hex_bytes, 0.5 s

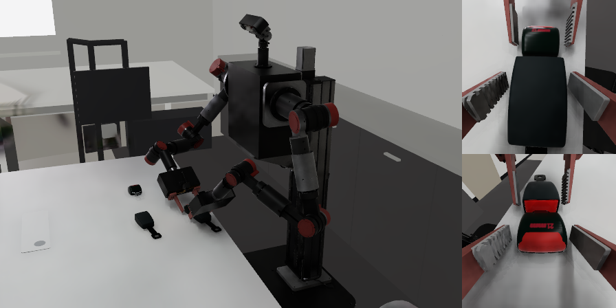R -150 834 1715, 45 57 -69, -84 1 -54, 70. L -113 833 1654, -41 71 58, 82 0 57, 70. Base. Camera 855, 0 34 94, 100 0 0

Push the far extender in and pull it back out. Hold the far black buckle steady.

84987D4F97E87F681000090A7266227F28018170008007FF804
